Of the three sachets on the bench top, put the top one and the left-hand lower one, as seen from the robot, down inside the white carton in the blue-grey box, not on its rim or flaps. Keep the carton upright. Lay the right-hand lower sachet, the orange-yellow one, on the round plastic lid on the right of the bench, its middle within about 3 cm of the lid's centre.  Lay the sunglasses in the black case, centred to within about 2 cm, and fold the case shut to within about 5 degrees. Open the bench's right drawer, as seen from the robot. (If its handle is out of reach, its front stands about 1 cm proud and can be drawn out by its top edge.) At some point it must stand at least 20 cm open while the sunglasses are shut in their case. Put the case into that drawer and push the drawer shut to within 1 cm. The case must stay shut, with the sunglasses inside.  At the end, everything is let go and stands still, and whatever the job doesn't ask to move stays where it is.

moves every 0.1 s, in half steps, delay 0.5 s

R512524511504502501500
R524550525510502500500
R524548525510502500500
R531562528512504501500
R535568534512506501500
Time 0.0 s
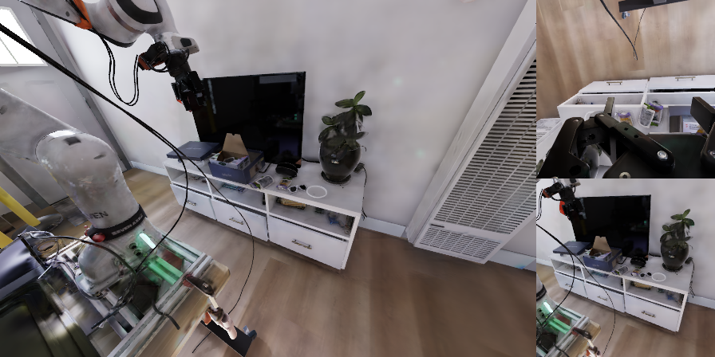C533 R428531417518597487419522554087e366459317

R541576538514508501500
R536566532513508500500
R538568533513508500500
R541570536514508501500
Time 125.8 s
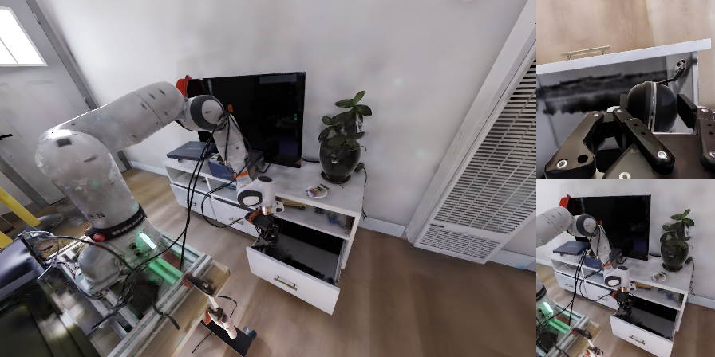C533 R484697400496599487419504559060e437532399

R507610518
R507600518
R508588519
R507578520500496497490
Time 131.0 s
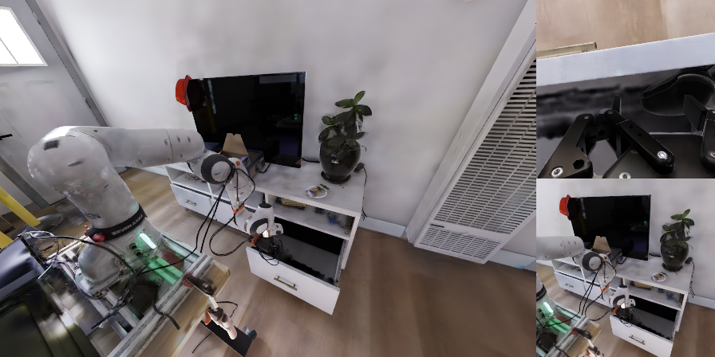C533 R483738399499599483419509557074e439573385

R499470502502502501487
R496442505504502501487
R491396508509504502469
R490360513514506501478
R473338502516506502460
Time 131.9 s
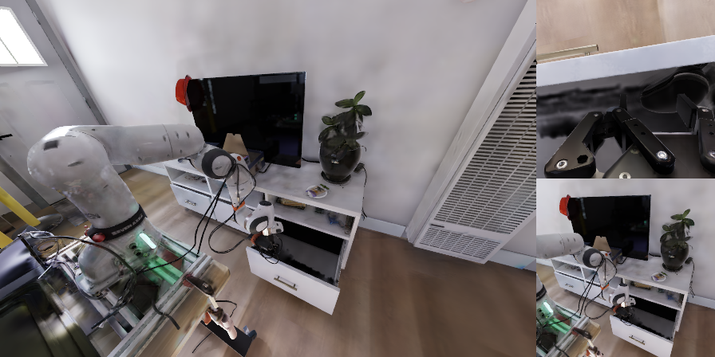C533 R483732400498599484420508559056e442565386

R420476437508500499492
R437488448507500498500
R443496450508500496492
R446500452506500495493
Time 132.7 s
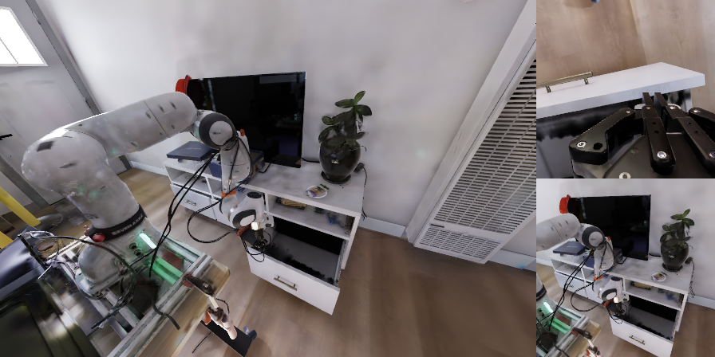C533 R468709392494600492423501564009e449540386

R502562504505498494498
R508568506506498492498
R514560505504498491498
R518556506504498491498
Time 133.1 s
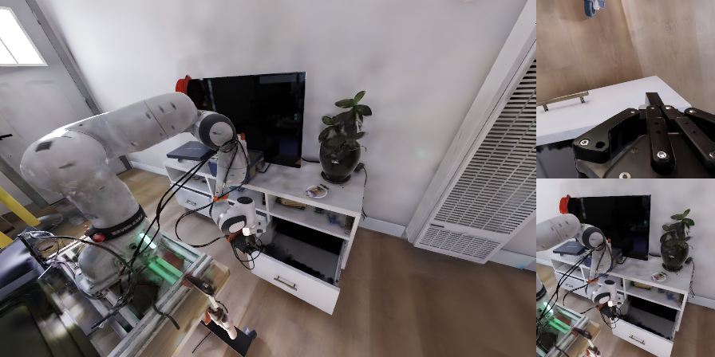C533 R459710385494600494424500565001e449540385

R521550506504498491498
R522546507504498491498
R522542507503500492498
R521542506503500492498
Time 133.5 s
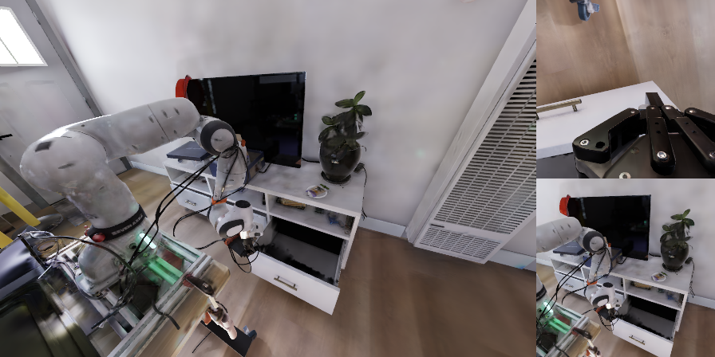C533 R455714385493600494424498565001e449545385

R519540504503500492498
R518540503502500491498
R519534502500500493498
R517528500500500493498
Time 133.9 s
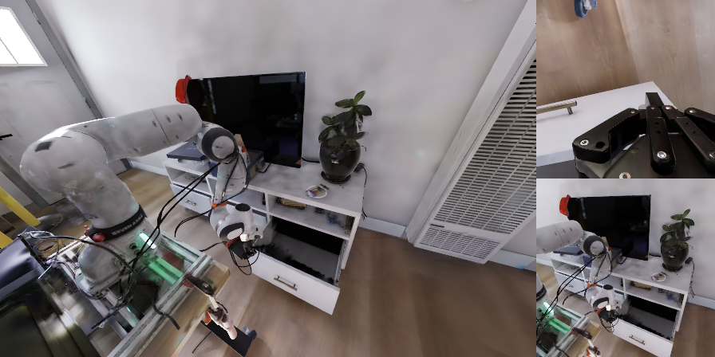C533 R455719386493600495424498565001e449550384

R518524499500500493498
R517520498500500493498
R517518498500500493498
R517518498500500493498
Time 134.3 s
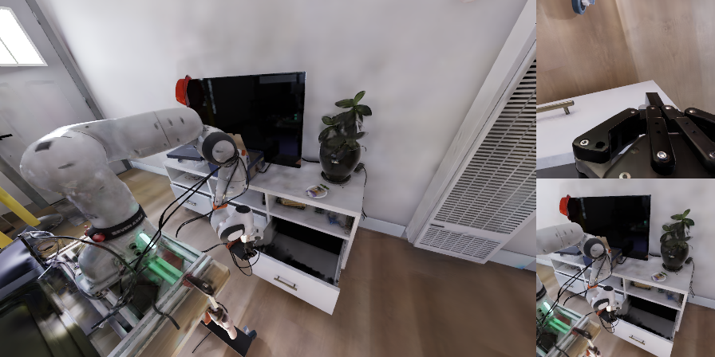C533 R455722387494600496423498564001e448552384

R514516498500500493498
R511512498
R508508496
R505504496
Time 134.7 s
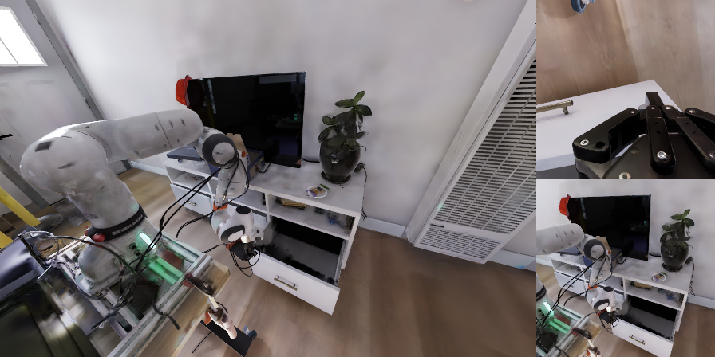C533 R456723387494600496424498564001e448554384

R505500496
R504496498
R503496500
R500496500
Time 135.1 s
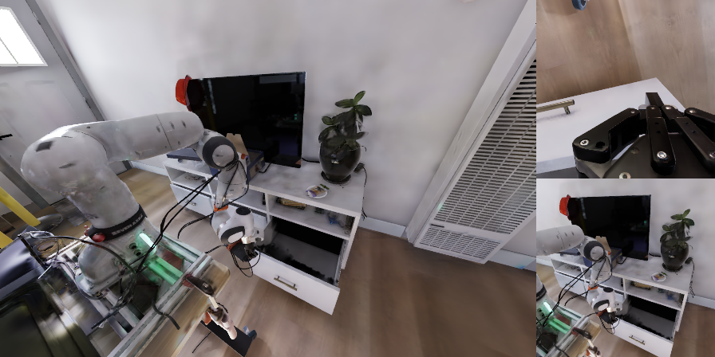C533 R457725387496600496424500565001e447556384

R497496500
R497496500
R497496500
R497496500
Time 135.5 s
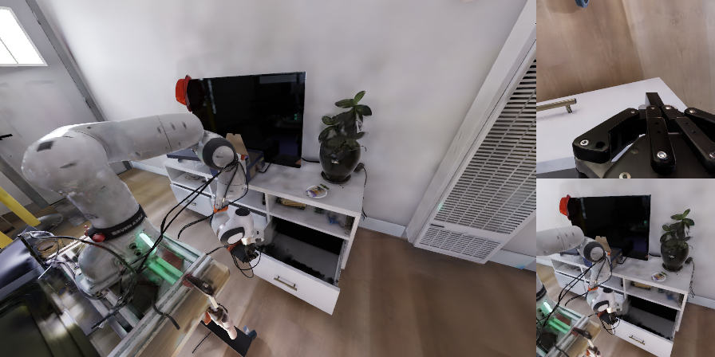C533 R458726387498600496423501564001e446557385

R497496500
R497496500
R504496515
R512498531
R520498553
R527500570502500501498
R531502586503500500498
R537502598504500498498
R535500594507502498498
R537502605508502496498
R539502609509504494498
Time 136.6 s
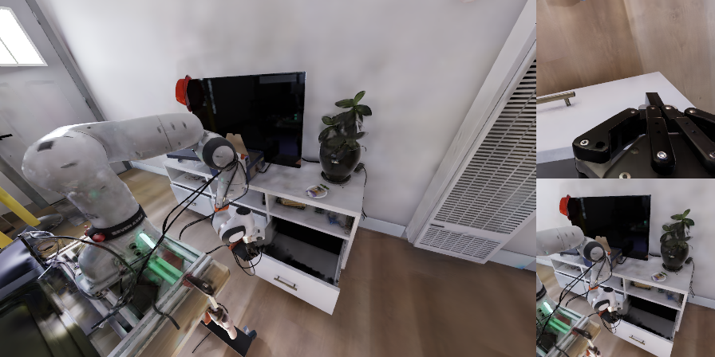C533 R460726390499600497423501564001e446557386

R533504592508504496498
R534508598508504496498
R536510602508504496498
R533512590506504495498
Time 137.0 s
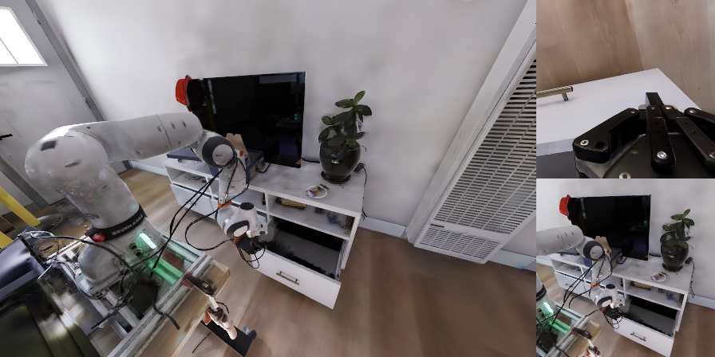C533 R464725399500600498422501563001e444557388

R534514598509504494498
R537514605509504494498
R531514593508504496498
R534514598509504494498
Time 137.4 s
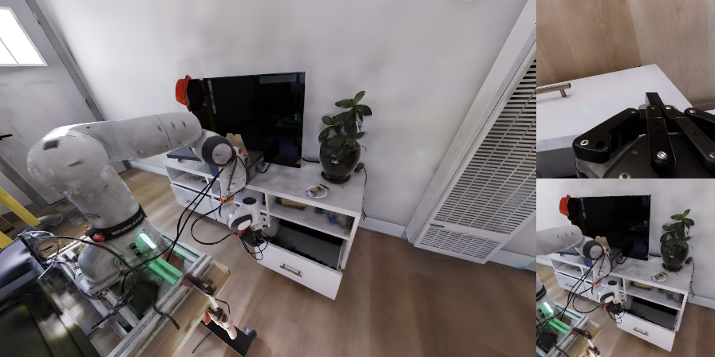C533 R469724410502600502422500563001e442557390

R537514605509504494498
R530514590508504496498
R533512597509504494498
R536508599509504494498
